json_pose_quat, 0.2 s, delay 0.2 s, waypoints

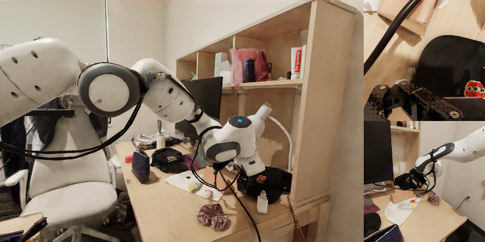R 860 -58 54, 50 21 -84, 79 30 54, 87. Camera 225 -489 418, 55 82 -14, 83 -56 2
{"arm": {"position": [0.860, -0.058, 0.054], "rotation": [0.151, 0.543, 0.791, 0.238], "gripper": 0.087}}

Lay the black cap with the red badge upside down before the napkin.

{"arm": {"position": [0.859, -0.062, 0.032], "rotation": [0.151, 0.532, 0.801, 0.227], "gripper": 0.088}}
